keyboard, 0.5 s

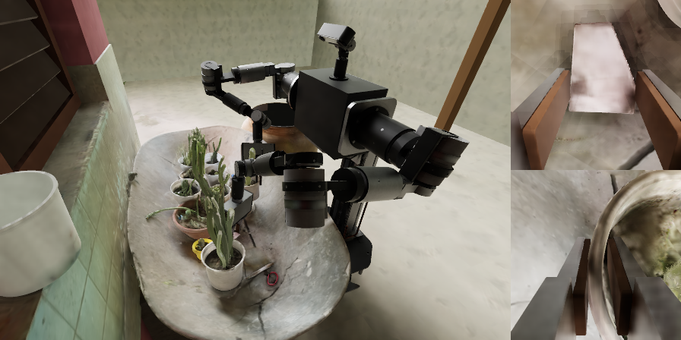R 14 635 837, 2 71 -70, -99 -10 -13, 9. L -80 746 659, -10 99 -4, 57 9 82, 34. Camera 791, 0 56 83, 100 0 0

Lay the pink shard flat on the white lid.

R> d1 s8 e1 x9 L> d50 r26 s19 i1 e26 l6 x4
